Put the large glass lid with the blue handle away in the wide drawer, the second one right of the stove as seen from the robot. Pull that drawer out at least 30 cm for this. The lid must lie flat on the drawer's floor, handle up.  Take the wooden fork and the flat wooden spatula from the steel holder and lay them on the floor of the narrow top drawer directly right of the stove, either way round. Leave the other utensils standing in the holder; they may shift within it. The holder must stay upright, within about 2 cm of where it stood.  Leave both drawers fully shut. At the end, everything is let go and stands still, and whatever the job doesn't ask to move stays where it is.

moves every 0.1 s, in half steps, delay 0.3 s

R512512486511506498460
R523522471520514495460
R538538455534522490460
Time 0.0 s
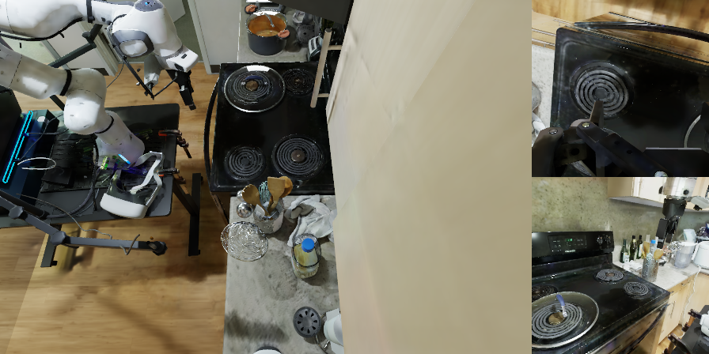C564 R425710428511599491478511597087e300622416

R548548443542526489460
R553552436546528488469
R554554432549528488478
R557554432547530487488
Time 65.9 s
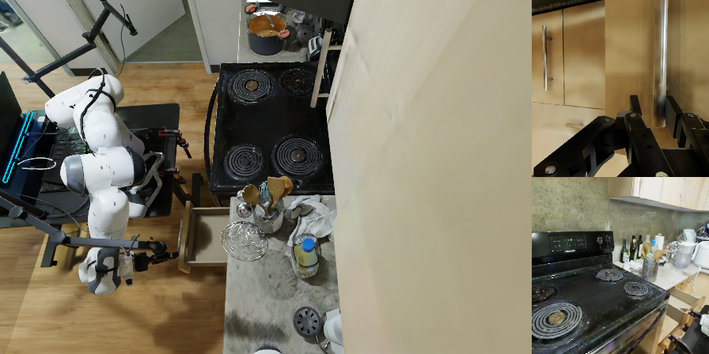C564 R394819311586543528545411499027e373690348

R491494511
R492494510
R497494511
R501494510
R504494510
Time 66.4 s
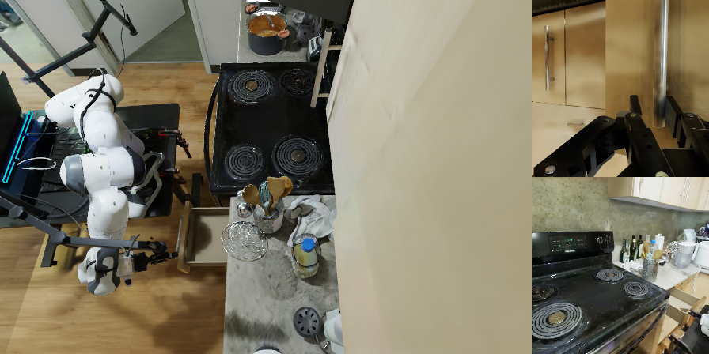C564 R393819311585544529546411500027e373690348

R505496506
R508496503
R508496500
R510496499
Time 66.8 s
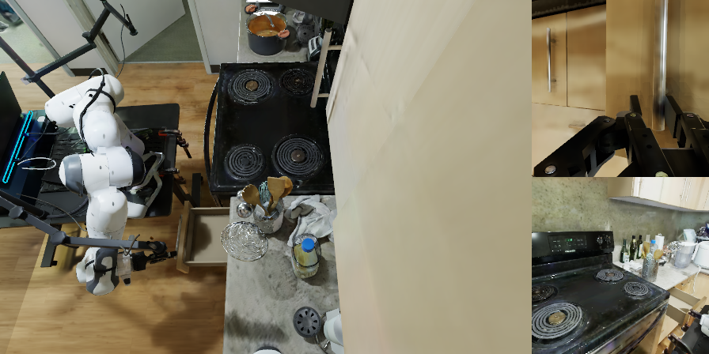C564 R391819313585544529546411500027e372690347

R510498499
R509498498
R510496496
R507496496
R506496495
R503498494
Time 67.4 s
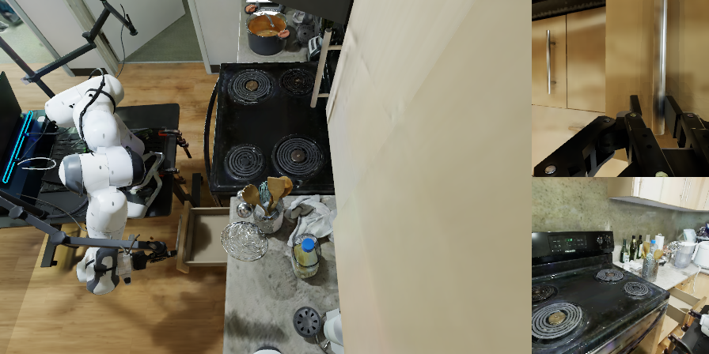C564 R392819313585544529546411500027e372690348

R502500496
R499500496
R500502497
hold
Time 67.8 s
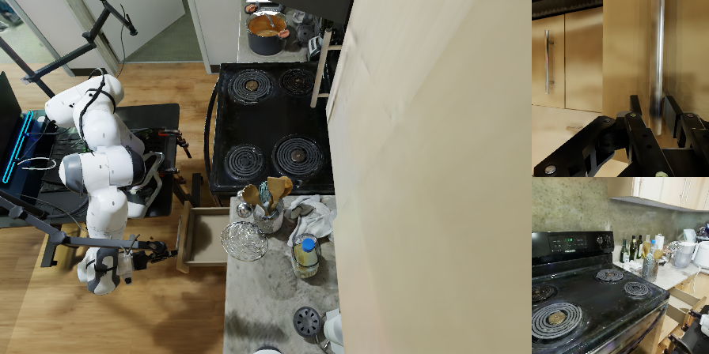C564 R392818313585544530546411500027e373689348

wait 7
R474478507503496506500
R445456517504488513500
R452444530507478523500
R471434540511468533500
R502432547512462537500
R519438550514456542500
R528438558516456542500
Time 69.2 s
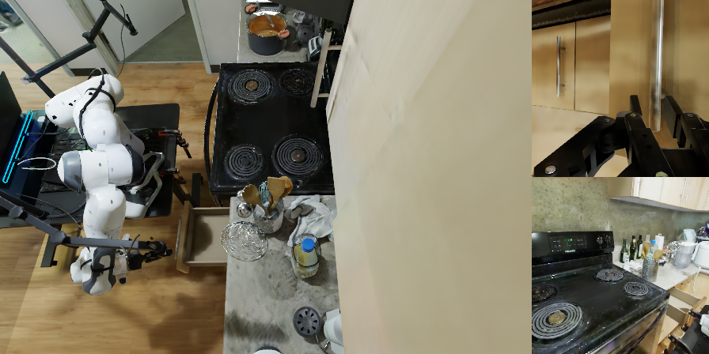C564 R386815314581549534551414501027e374686349

R530434562519456542500
R542420567530460533500
R556406571536466524500e526454541
R573390571546476509500e503462519
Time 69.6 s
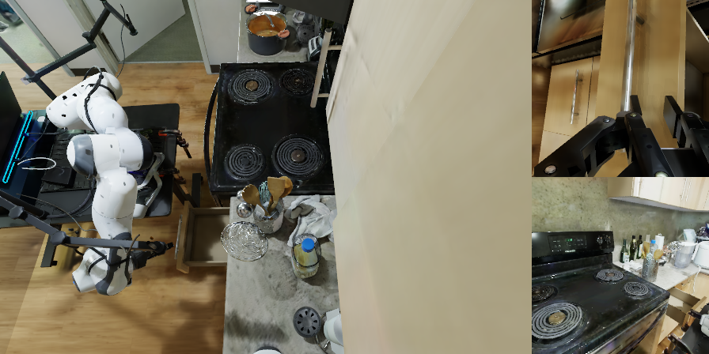C564 R389808319566557549563423506027e382679355

R585382566552484498500
R588380564553490493500
R588382564550492493500
R586384568543492496540
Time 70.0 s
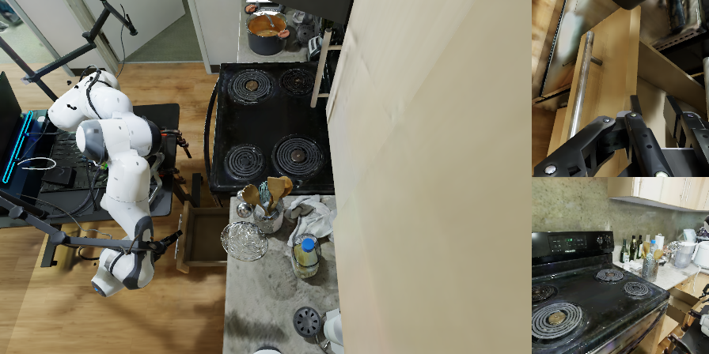C564 R402795331548554569571430506027e389672364

R586382574535492500540
R584380581522494507540e496412552
R583380589511494512540e495390575
R580380603499496517540
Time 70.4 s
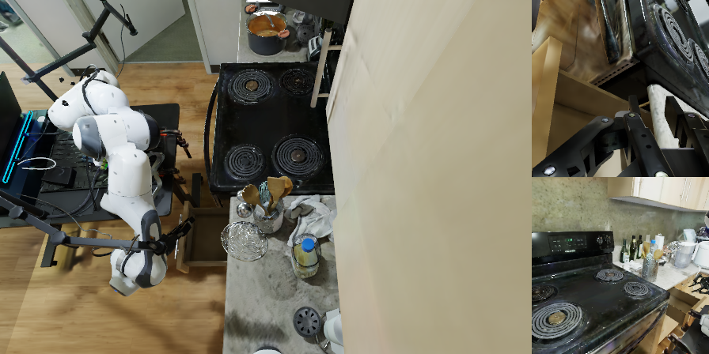C564 R417780341549535580567427491034e389667366

R575384610488498522531
R571386617476500527522
R564388621470500530513
R559386619466502531505
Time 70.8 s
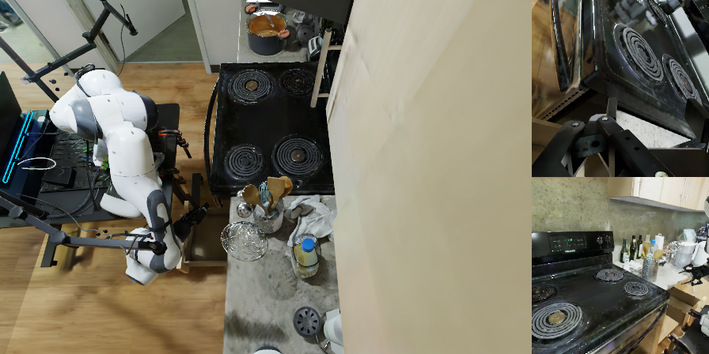C564 R432765351546533583570430489069e390656376

R558386617466504531500
R557392608462506529500
R556396598460508528500
R554406580455510525500
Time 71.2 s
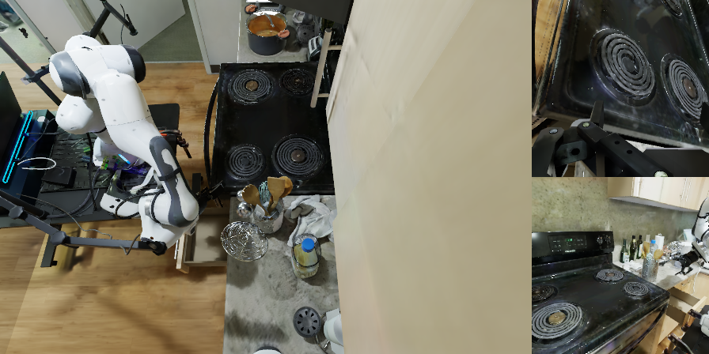C564 R446751367540551576579439499087e383635396

R552414566454512523500
R549428548452514519500
R546438536454514518500
R544452522452516516500
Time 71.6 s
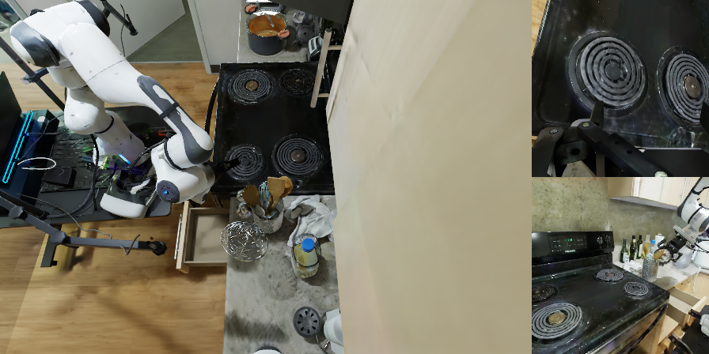C564 R458738381533573560588453509087e365621409

R543460512450516516500
R544470504448516514500
R544474498448516514500
R543480491448516514500
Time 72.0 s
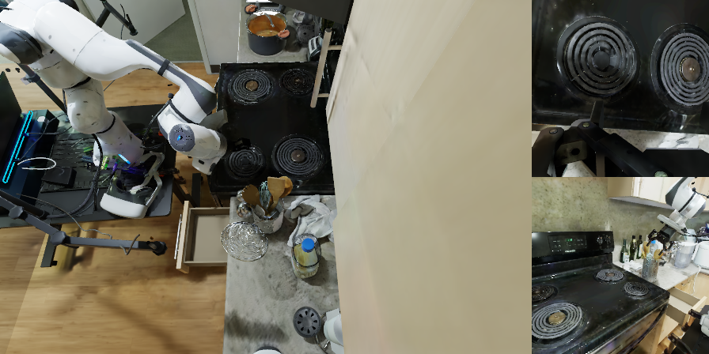C564 R467729387530588538592464512087e352617410

R543482482446518514500
R547484474444518513500
R548490467444518513500
R550496460444520513500
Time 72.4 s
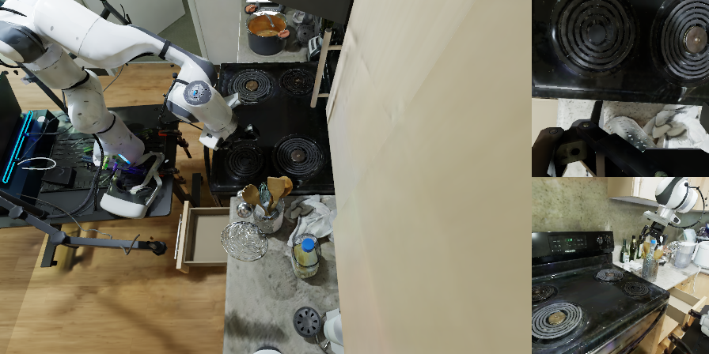C564 R473724388526596512595473513087e351616412

R552502456441520513500
R549506450440522514500
R548504449438522515500
R548502446437522517500
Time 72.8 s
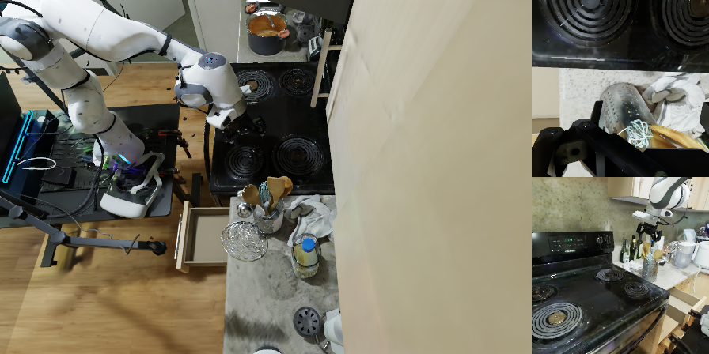C564 R478721387523596485597479512087e353617415

R548498443437524517500
R550496442436524515500
R552492442434524514500
R552490442433522512500
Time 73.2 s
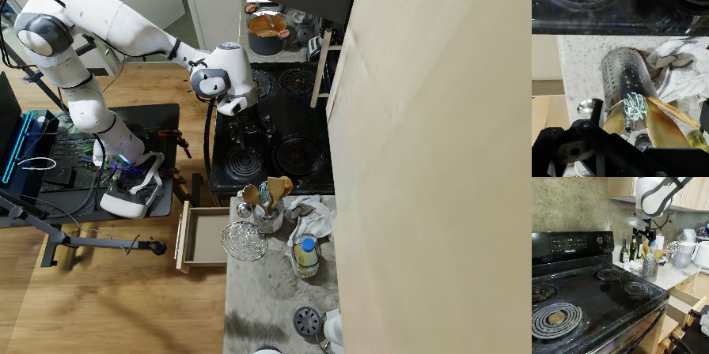C564 R483722384517590460599485508087e362619420

R554486440430522512500
R555484442430522512500
R554480443432522511500e607590567
R546478453444518507500e588578552
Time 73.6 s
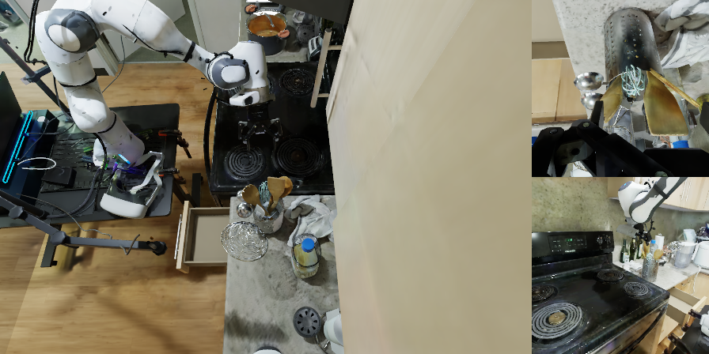C564 R488722380508577437600492502087e373624427

R543478458450516507500
R536476462454514506500
R531474466457512506500
R528474469459512505500
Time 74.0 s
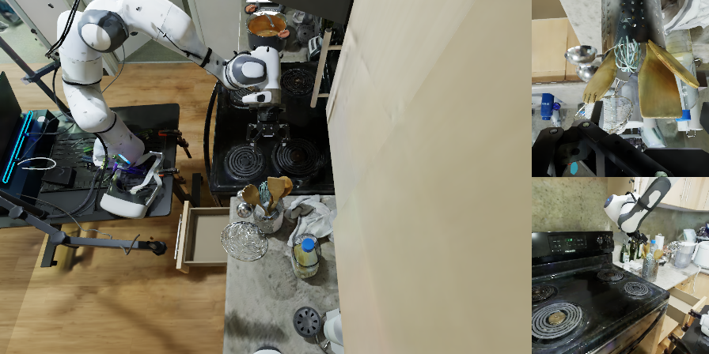C564 R494722376499560420600495495087e385633435

R528474472460512507500
R528474472460512507500
R527472473460510507500
R522474477467508505500
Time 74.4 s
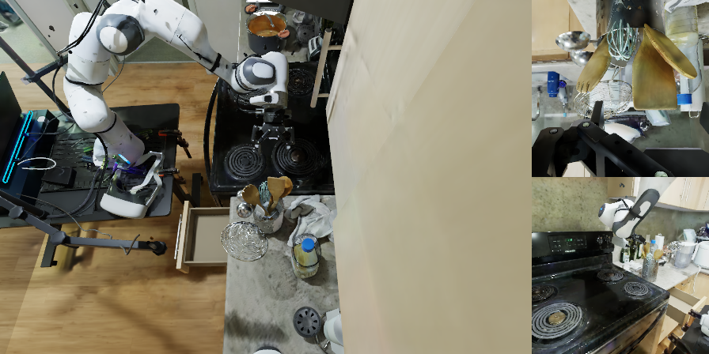C564 R497722373494549413600496491087e391640439

R518474481473506503500
R513472485479504503500
R509470486481504503500
R505470487483504502500
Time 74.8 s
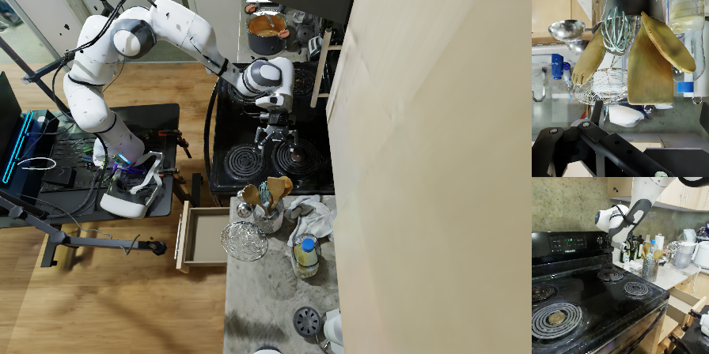C564 R499722371490540409599497488087e396646442

R505472487484504503500
R505480490486502502500
R503488494491502502500
R501496499
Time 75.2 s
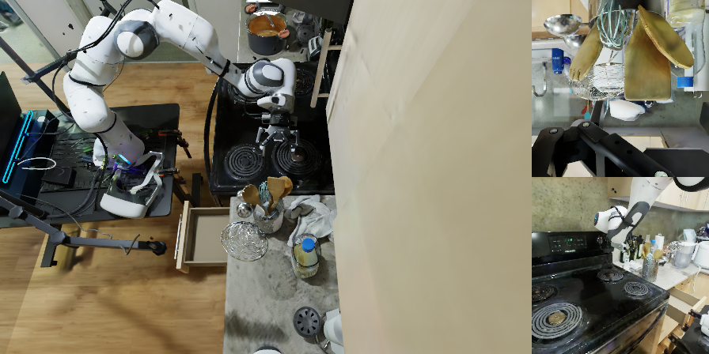C564 R500721370489536407599497487087e397648442

hold
hold
hold
hold
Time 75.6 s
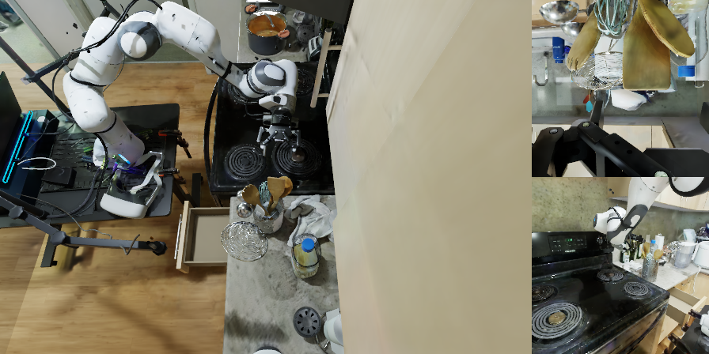C564 R500719370488531406599497486087e398650443

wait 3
R494512473501498501500
R493522444
R493526436
R497536419501494501500
R497540411503492500500
R500540422503492500500
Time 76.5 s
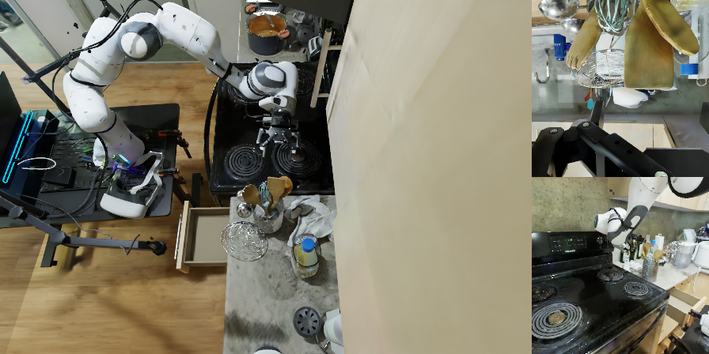C564 R499719367487530406599497485087e399650443

R500534438501492499500
R502530455501494499500
R504524472502494496500
R505520482502496496500
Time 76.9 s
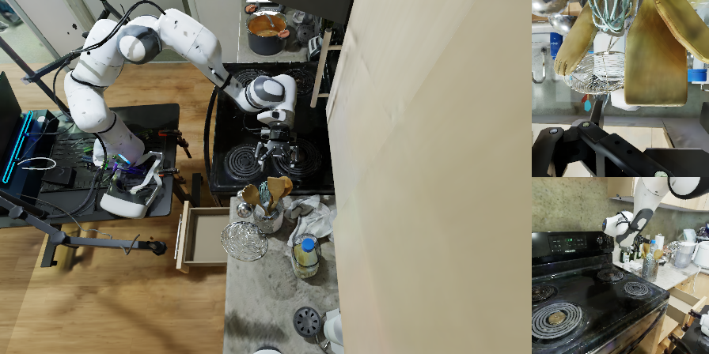C564 R498722355488530405599499487087e400650439

R506518489502496496500
R508516490502496496500
R508516490502496496500
R508516490502496496500
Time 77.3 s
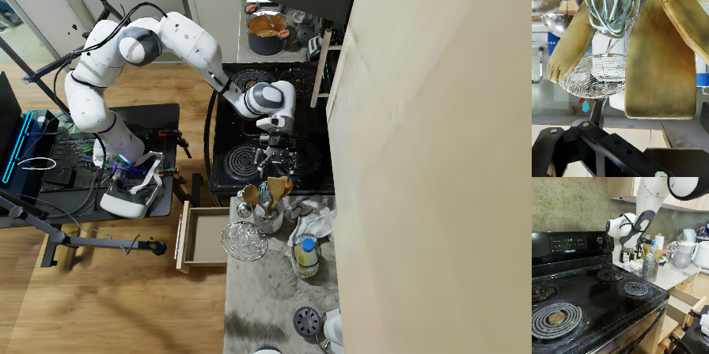C564 R498724351488530405599500487087e401651438

R505512493502496496460
R503508494502498496460
R501504499500498497460
R499500501501500499460
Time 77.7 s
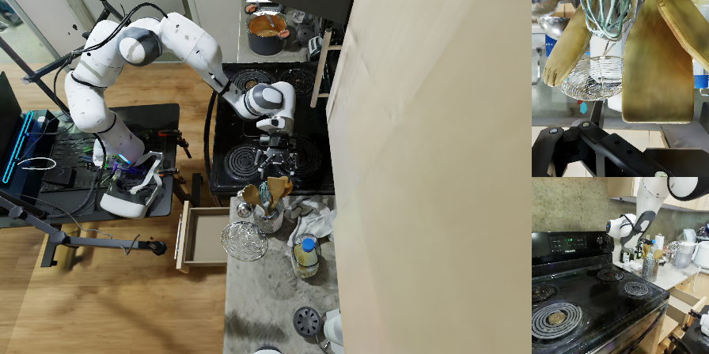C564 R498725350489530405599499488086e401651438

R500500503500500500460
R497500503500500500460
R497500503500500500460
R497500503500500500460
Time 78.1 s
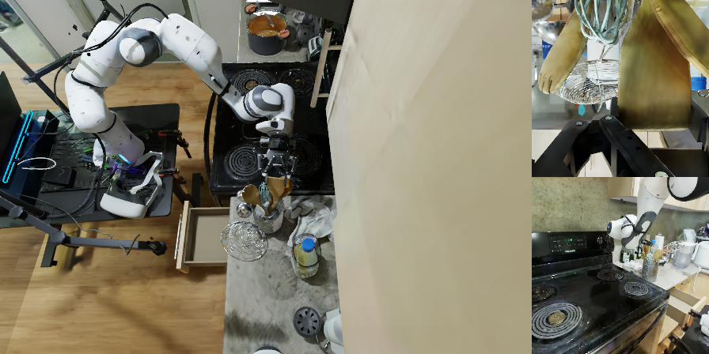C564 R499726349491531405599498489061e401651437

R497500503
R497500503
R497500503
R497500503
R489476499505500493490
R480452496509500486490
R474430492515498481490
R471410491518498478490
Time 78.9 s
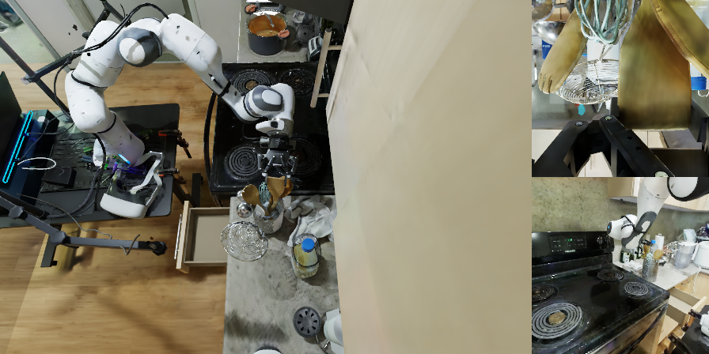C564 R499726349491530405599498489061e400650437

R472396493518498478490
R476388497517498480490
R483382502515498484490
R488378505515498487490
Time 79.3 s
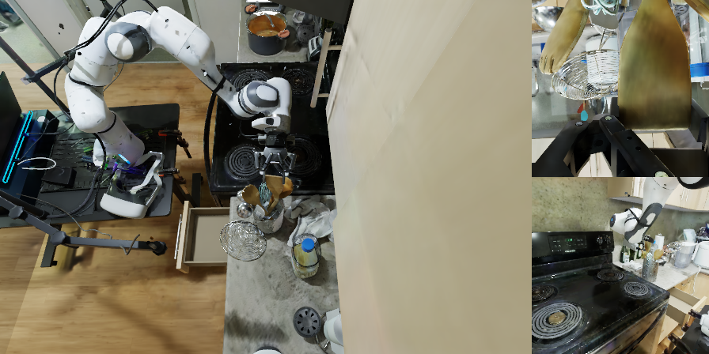C564 R497718348493536407599490489061e396643435

R490372504515498489490
R490366501515498489490
R486352499515500489490
R483338496516502488490
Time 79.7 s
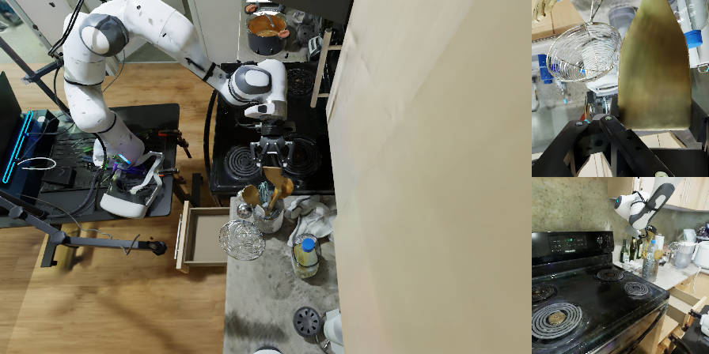C564 R496702348498543410597480489061e386633431

R482354498515502492490
R483378499514504495490
R484426503513504499490
R490464507508504503490
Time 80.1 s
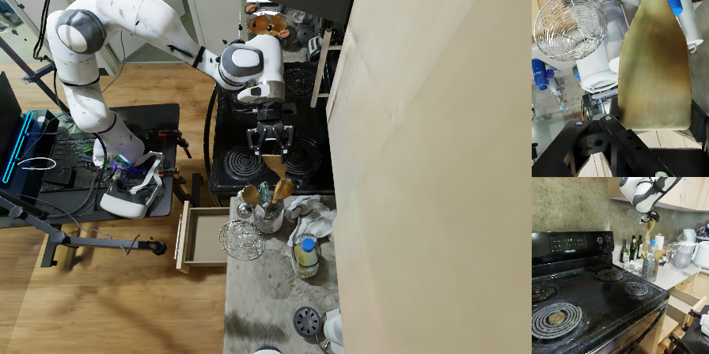C564 R496681347504548412595472489061e378627427

R493488507507504505490
R494498508505504506490
R495498507505504506490
R495498507504504507490
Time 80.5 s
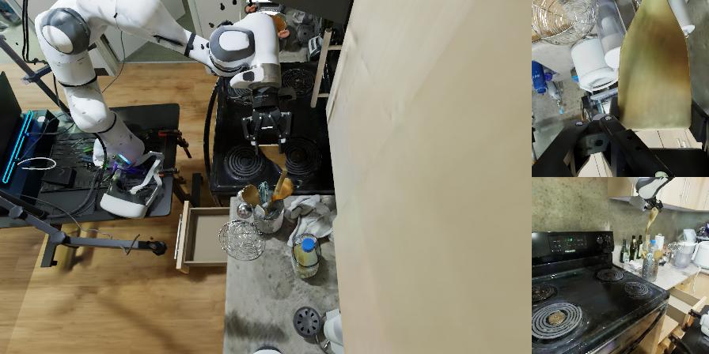C564 R494669346506551414594468488061e372623424

R497494506503504506490
R501492501
R504494499
R504498496
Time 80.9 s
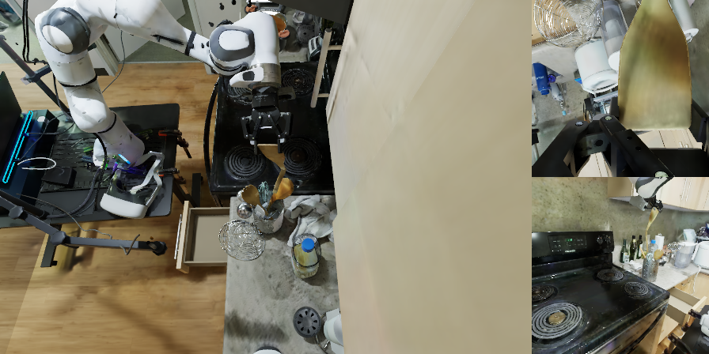C564 R493670347505553415595470487061e372623424

R504500496
R503502497
hold
hold
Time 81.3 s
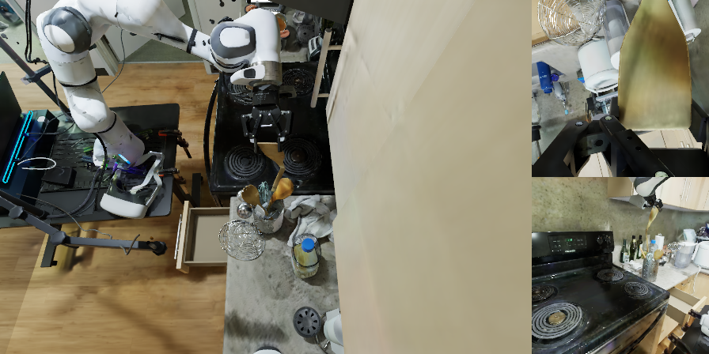C564 R493669347503553415595472486061e373624425

hold
hold
hold
R477472483507492496490
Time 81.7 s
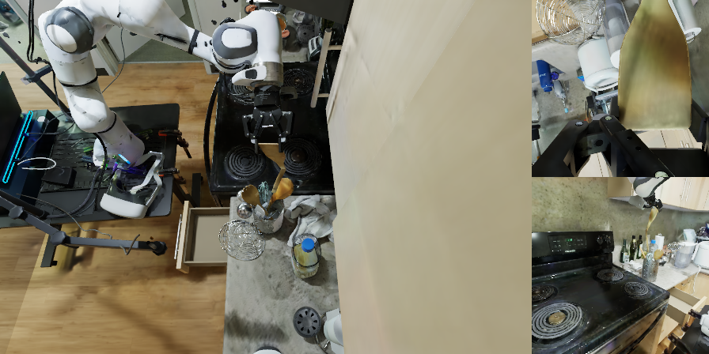C564 R494669347503552415595472486061e373624425

R455446468515486492490
R429414451523478490490
R411396443529472487490
R402406446533470486490
R402424454532470485490
R402464470530480486490
